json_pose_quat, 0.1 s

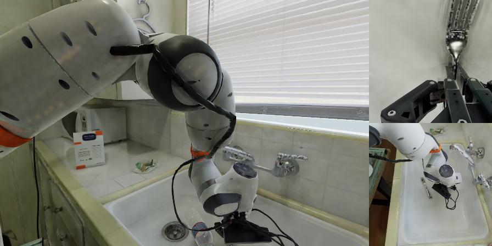R 627 16 19, 20 24 -95, -81 59 -2, 8. Camera 130 -351 567, 59 79 -18, 80 -60 1
{"arm": {"position": [0.627, 0.016, 0.019], "rotation": [0.143, -0.451, 0.879, 0.061], "gripper": 0.008}}

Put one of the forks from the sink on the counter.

{"arm": {"position": [0.627, 0.015, 0.020], "rotation": [0.147, -0.451, 0.878, 0.063], "gripper": 0.000}}
